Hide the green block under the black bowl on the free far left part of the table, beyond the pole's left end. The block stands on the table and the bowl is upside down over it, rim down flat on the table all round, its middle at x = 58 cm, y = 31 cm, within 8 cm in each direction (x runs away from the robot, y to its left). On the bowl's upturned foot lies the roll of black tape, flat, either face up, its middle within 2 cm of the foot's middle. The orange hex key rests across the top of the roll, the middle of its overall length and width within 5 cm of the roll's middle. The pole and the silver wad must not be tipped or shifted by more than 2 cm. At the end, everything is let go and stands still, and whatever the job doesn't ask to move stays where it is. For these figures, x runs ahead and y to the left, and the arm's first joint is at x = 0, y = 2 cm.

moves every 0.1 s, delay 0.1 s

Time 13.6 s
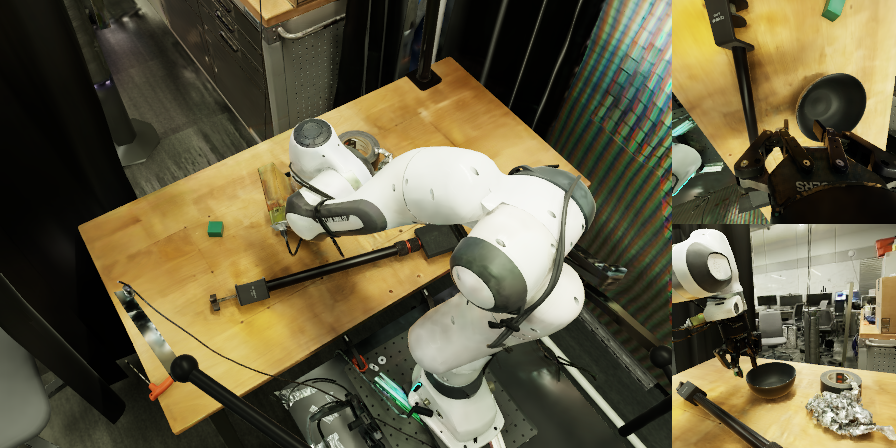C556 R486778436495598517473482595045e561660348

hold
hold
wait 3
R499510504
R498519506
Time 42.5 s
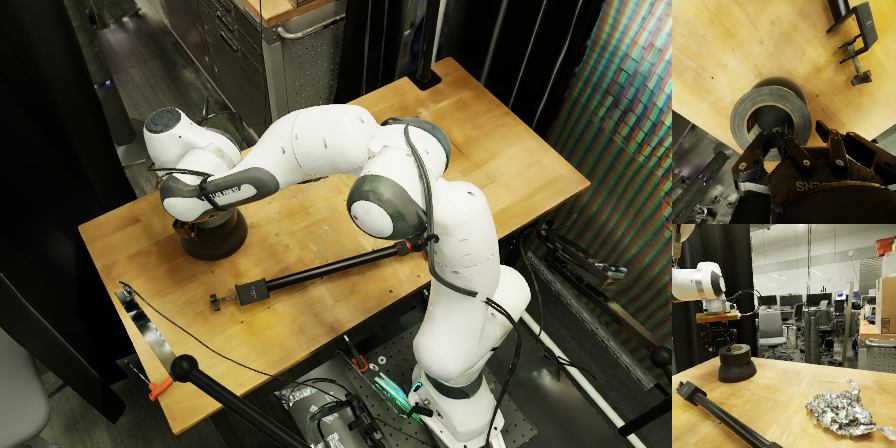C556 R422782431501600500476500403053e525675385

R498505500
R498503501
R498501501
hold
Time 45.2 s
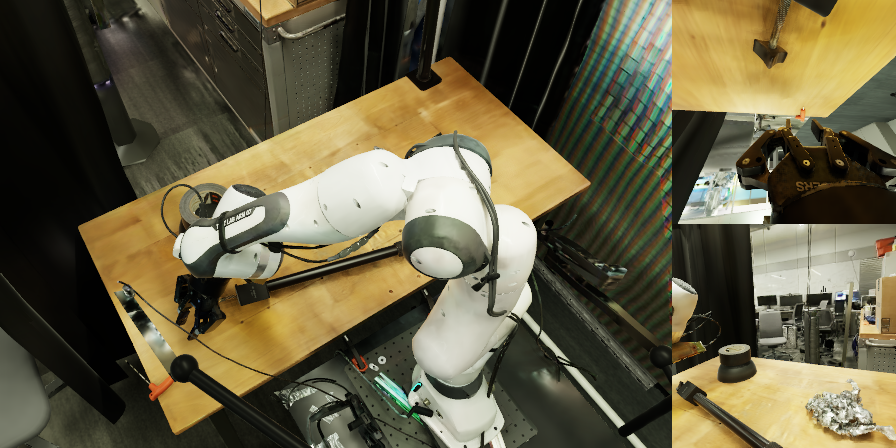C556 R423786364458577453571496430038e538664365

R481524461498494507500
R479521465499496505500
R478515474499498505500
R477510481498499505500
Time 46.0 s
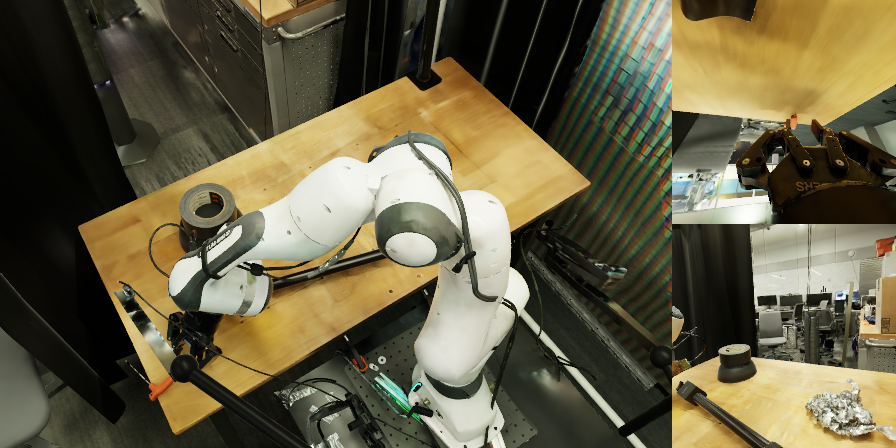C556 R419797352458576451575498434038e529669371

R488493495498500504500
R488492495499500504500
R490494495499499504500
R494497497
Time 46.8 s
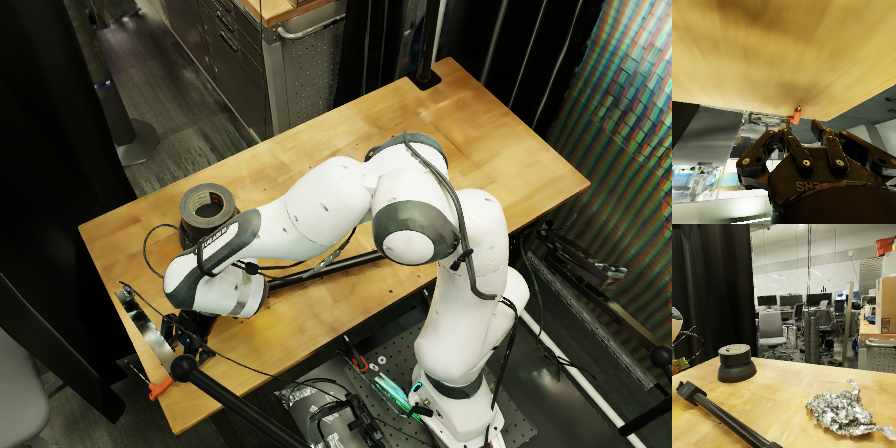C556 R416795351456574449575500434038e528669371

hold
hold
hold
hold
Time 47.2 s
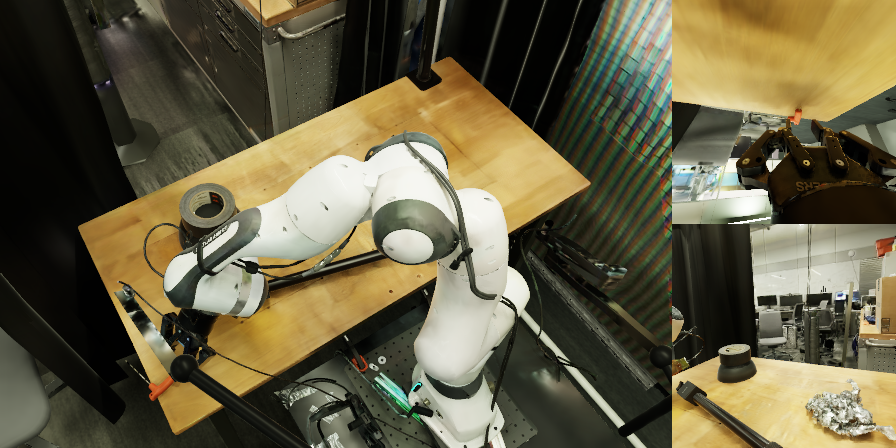C556 R416795351455574449575500434038e527670372

R497506495
R493513491
R490518488
R488521487
R488519488
R489516490
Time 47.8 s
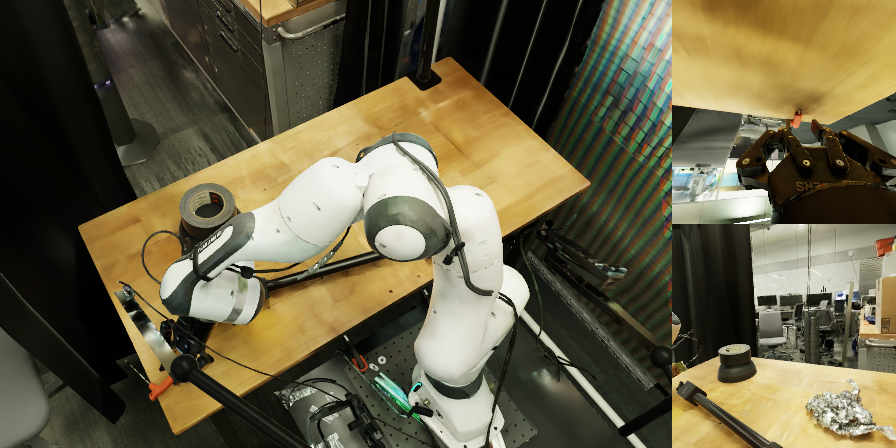C556 R414800348456574449575500434038e524672374

R491510493
R494506496
R496503498
R497501498
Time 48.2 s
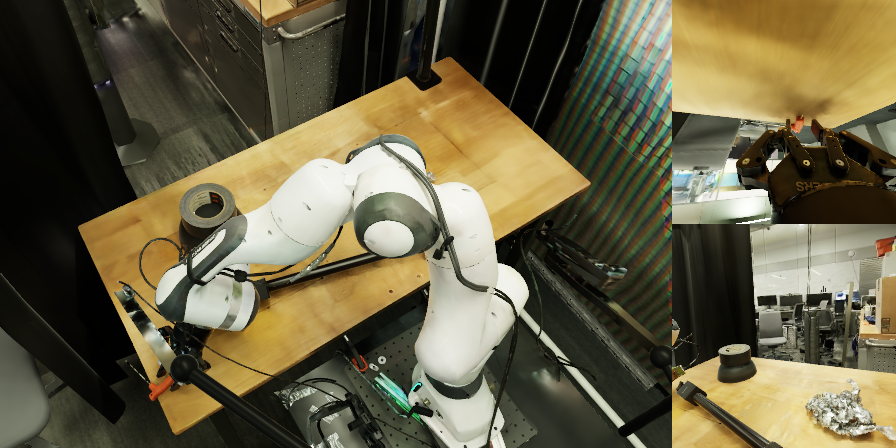C556 R412802346456574449575500434038e521674376

R498501498
R498501498
R499502498
R499502499
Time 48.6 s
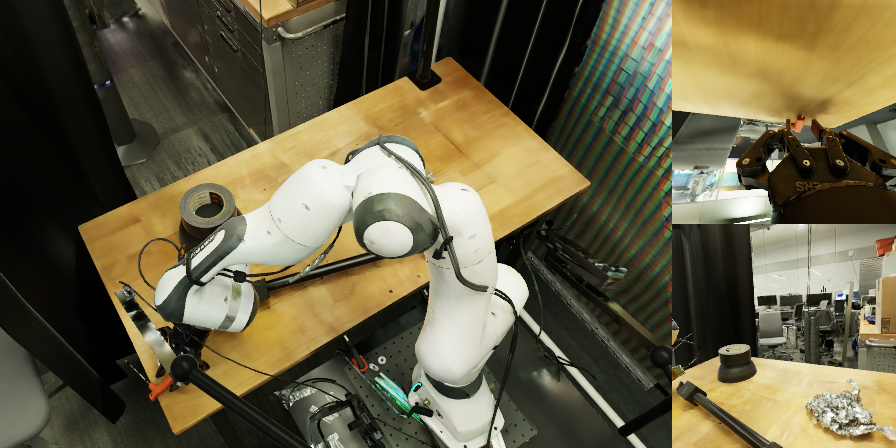C556 R412802346455574449575500434038e521674376

hold
R500501502
R500501503
hold
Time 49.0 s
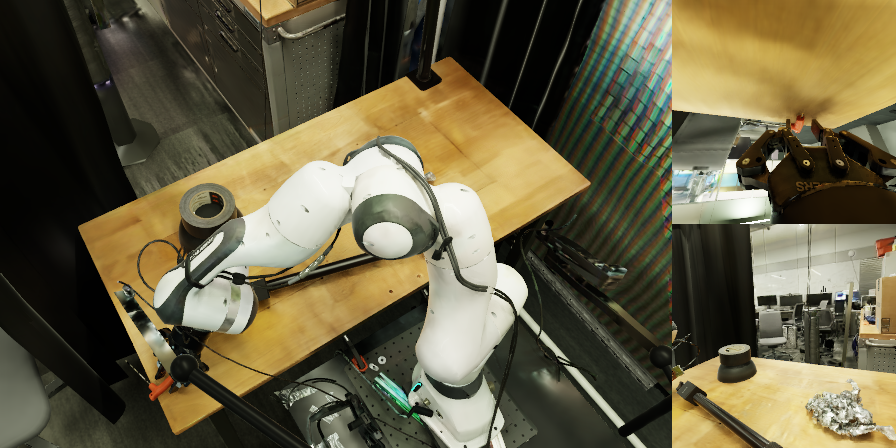C556 R412802346455574450575500434038e520675376

hold
hold
hold
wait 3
R500499499499500500462
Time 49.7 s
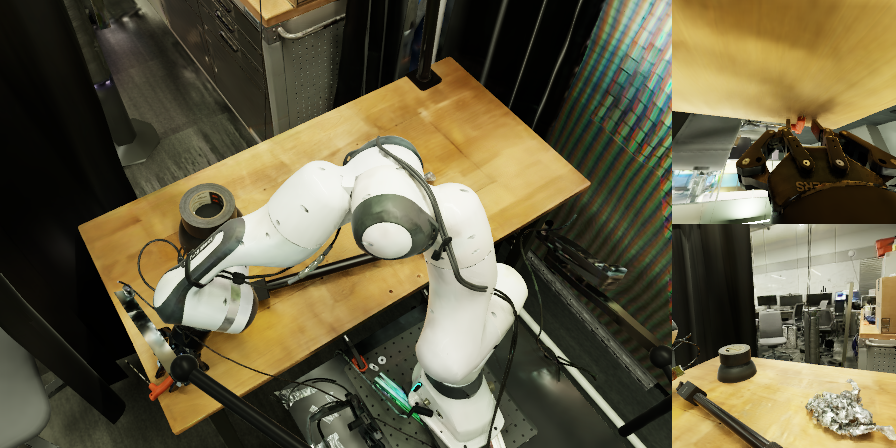C556 R411803346455574450575501434038e520675376

R500499499499500500462
R500499499499500500466
R500499499500500500475
R500499499500500500484
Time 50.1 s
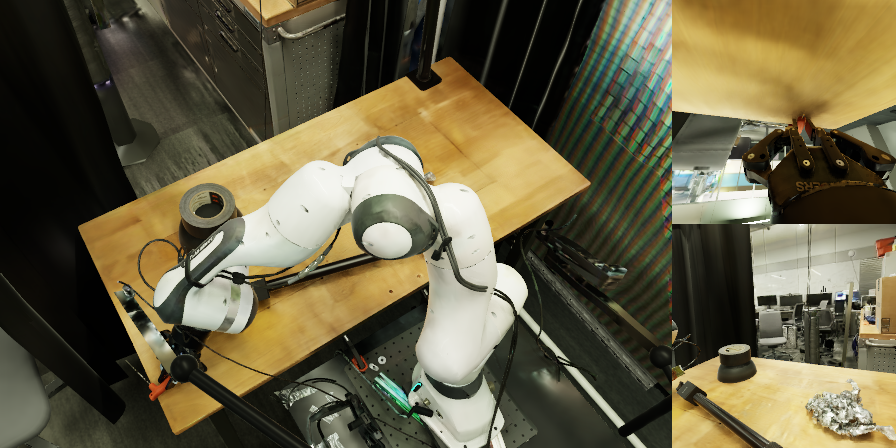C556 R411803346455574450575500434016e520675376

R500499499500500500485
R501499499500500500485
R500499499500500500485
R500499500
R500499500
R501499500
hold
R505492505
R510485510
R517474518
R524465525
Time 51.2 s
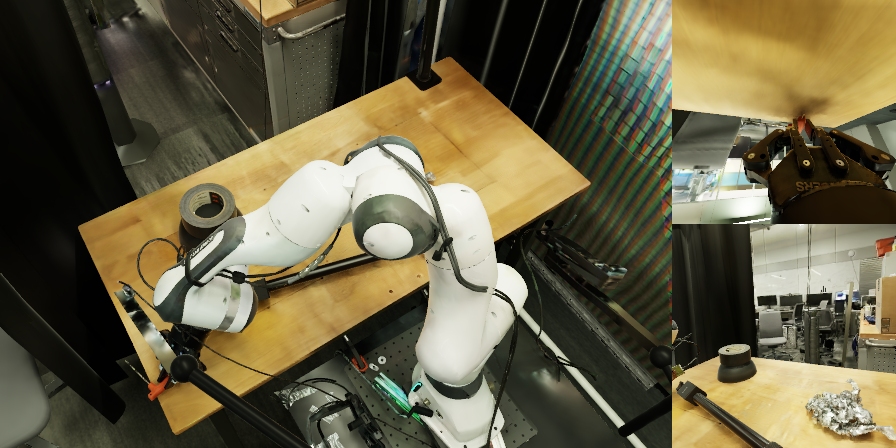C556 R411800347455573449575501434016e523673375

R533458535
R539455541501500497490
R544454552502500496490
R545456559503500495490
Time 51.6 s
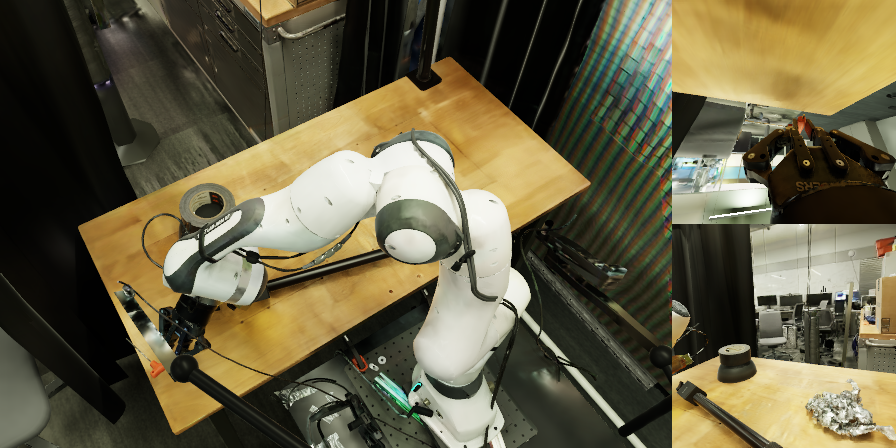C556 R416787358453571447576501435016e532667370

R544460567503501495490
R542464570502501495490
R538470573502501495490
R534475574501501495490
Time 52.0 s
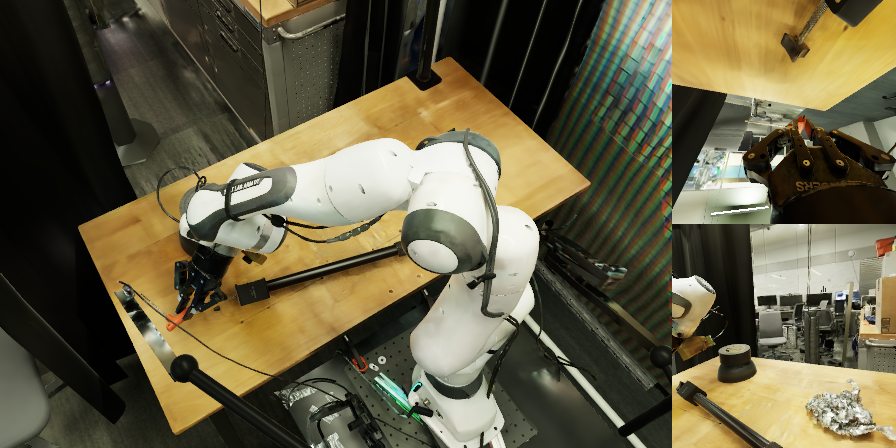C556 R425774379453572448576503435016e542663366

R528478576501500495490
R523480577500500495490
R519482579500500495490
R516486579499500496490
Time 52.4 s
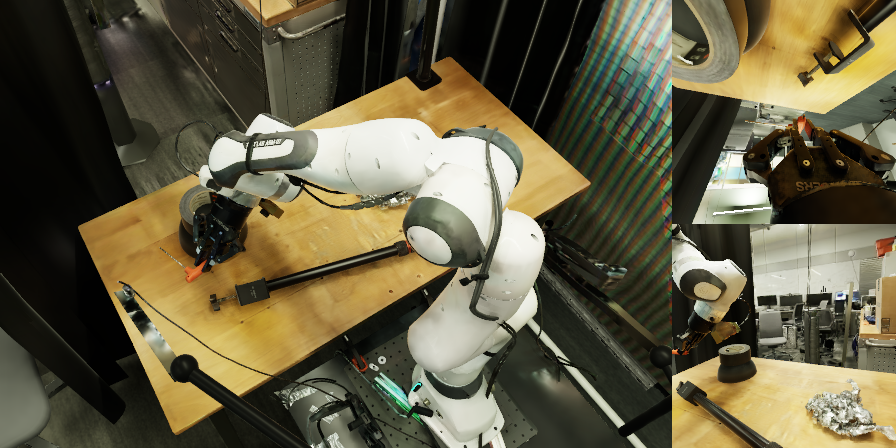C556 R432765402453573450576503435016e545663369

R513493576499500496490
R512498573498500496490
R510506566498500495490
R509511560498500495490
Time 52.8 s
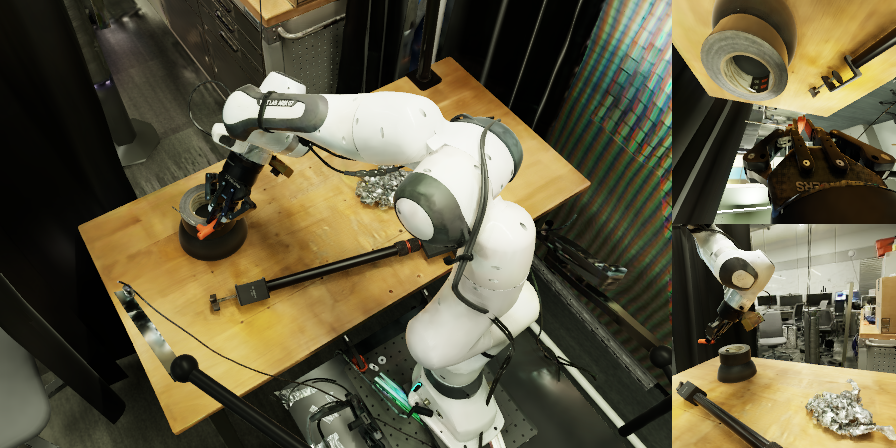C556 R435761424453573450575504434015e544665378

R507520548498500496490
R506525538498500496490
R505527525499499496490
R504526516499499496490
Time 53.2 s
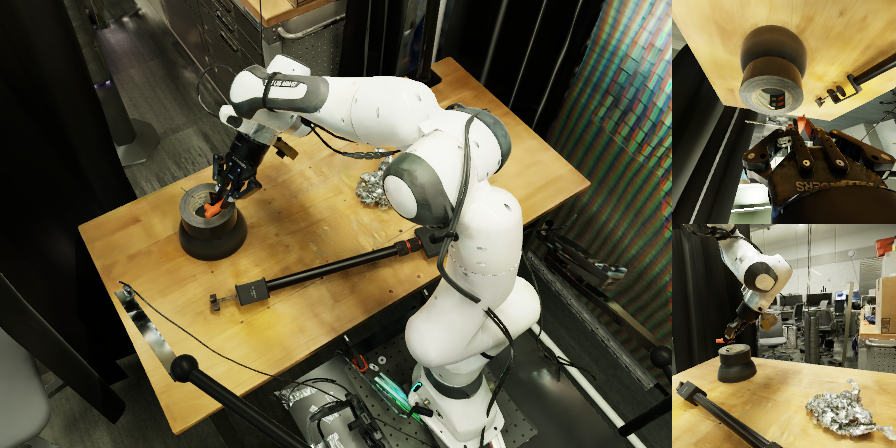C556 R436765435453573450574502433015e542669386

R504519510500498497490
R505513508501499497490
R505509507501499497490
R506508507502499497490
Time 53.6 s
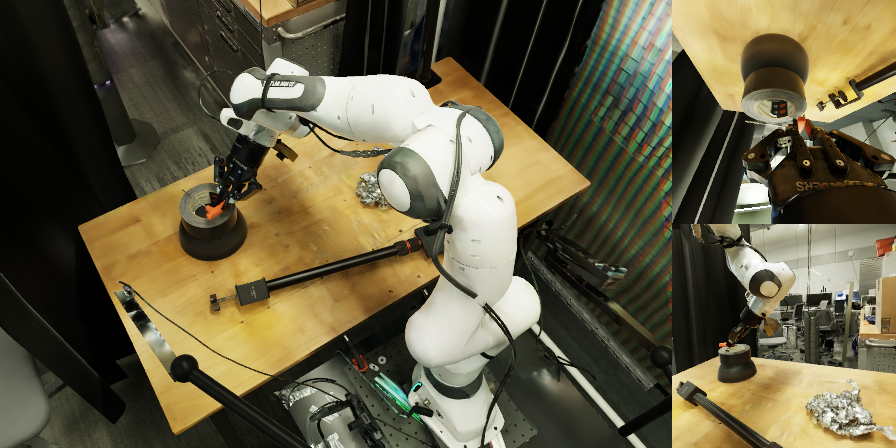C556 R436768436454572449575501434015e540671389

R506508507502499497490
R506508506502499497490
R504507506
R502505505
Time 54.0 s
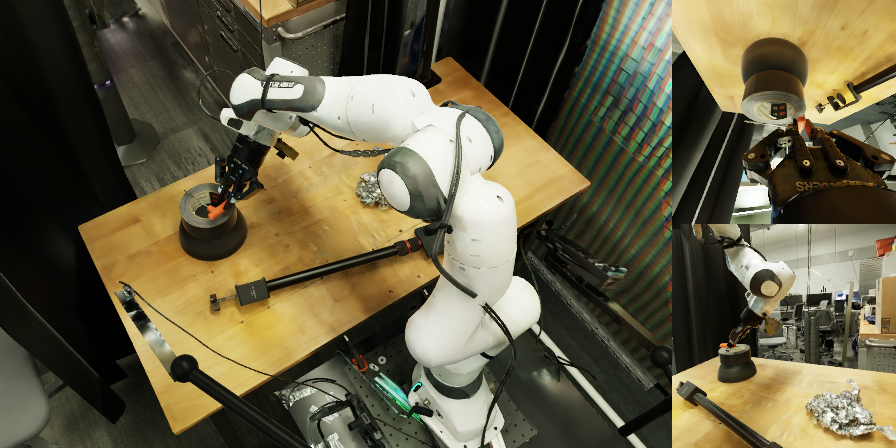C556 R437769437456574449576501435015e540671390

R500503503
R499502501
hold
R498499499
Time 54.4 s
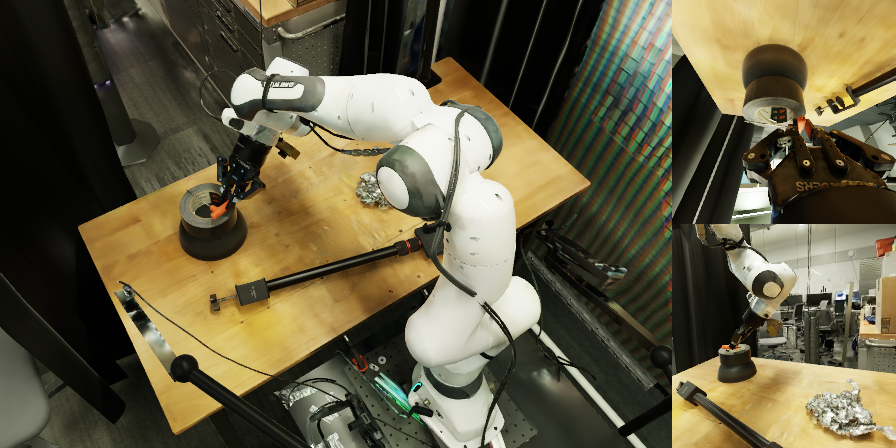C556 R437770438456574449576500435015e540671391

hold
hold
hold
hold
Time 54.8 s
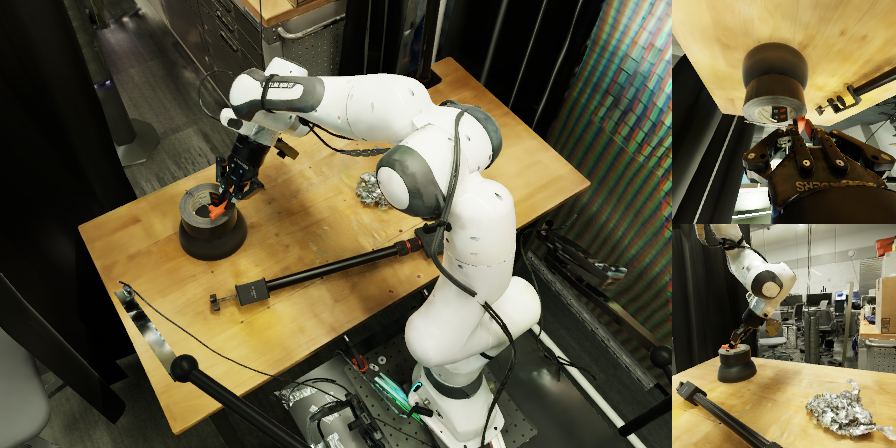C556 R437770438456574449576500434015e540671391

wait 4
R502505500502500504490
R502511500504500507490
R503513499504500509490
R503512496503500510490
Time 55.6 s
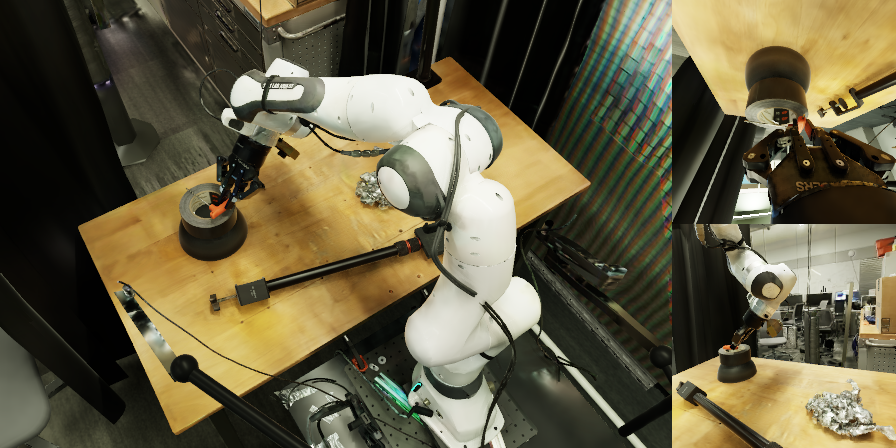C556 R437772439454574452575504434015e540671391

R503508495502500508490
R503505495502500506490
R503503495501500504519
R503501495501500504519
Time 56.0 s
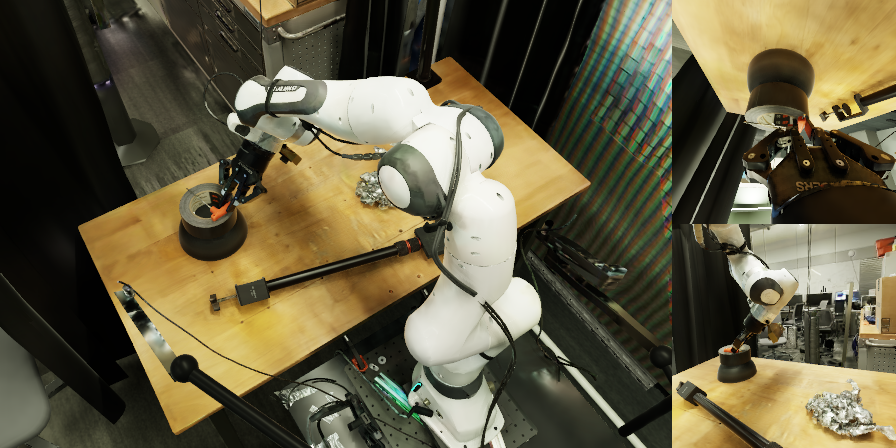C556 R437774439451573453575508435015e541671391

R503501495501500503519
R502500495501500503510
R502498495501500503500
R502498496500500503500
